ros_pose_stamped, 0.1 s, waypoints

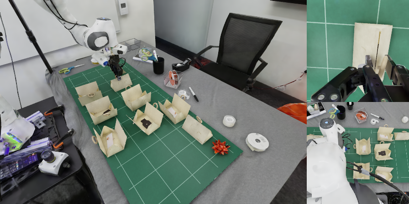R 562 110 76, 0 0 -100, -4 100 0, 27. Camera 270 -725 627, 40 62 -68, 81 -59 -5
pose: {position: {x: 0.5619, y: 0.1100, z: 0.0762}, orientation: {x: 0.020, y: -1.000, z: 0.000, w: 0.001}}
gripper: {position: 0.0268}

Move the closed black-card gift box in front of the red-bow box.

pose: {position: {x: 0.5617, y: 0.1099, z: 0.0759}, orientation: {x: 0.022, y: -1.000, z: 0.000, w: 0.002}}
gripper: {position: 0.0000}
